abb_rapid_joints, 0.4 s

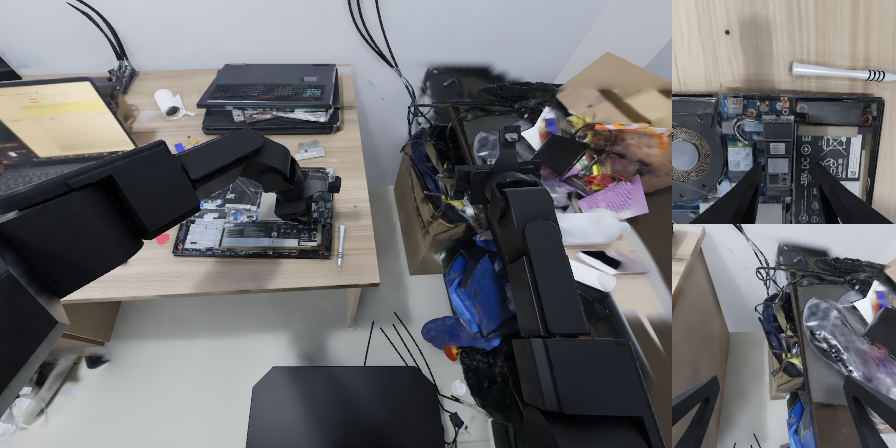R joints -7 9 0 -92 0 -1 40, 612 -277 157, 85 -11 -52, -3 -99 15, 99. L joints 50 -19 -72 52 30 -54 -40, 575 92 50, -3 -27 -96, -100 1 2, 40. Torso joints 25. Base. Camera 218 27 630, 50 0 -87, 0 -100 0
T_ROB_R: MoveAbsJ [-6.7,9.1,-0.4,-91.6,-0.3,-0.5,39.9], vmax, fine, tool0;
T_ROB_R: g_MoveTo 99.3;
T_ROB_L: MoveAbsJ [50.0,-19.0,-72.0,51.7,30.3,-53.6,-40.4], vmax, fine, tool0;
T_ROB_L: g_MoveTo 40.4;
Set_torso [24.9];
Set_base [0.0,0.0,0.0];

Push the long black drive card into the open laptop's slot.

T_ROB_L: MoveAbsJ [51.1,-23.3,-70.0,58.0,35.4,-54.2,-46.4], vmax, fine, tool0;
T_ROB_L: g_MoveTo 41.7;
